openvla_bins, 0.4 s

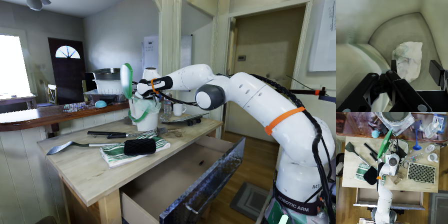R -160 27 1150, -17 84 52, 98 9 17, 54. Camera 403, 0 -97 -26

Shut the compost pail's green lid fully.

128 128 128 128 128 128 155
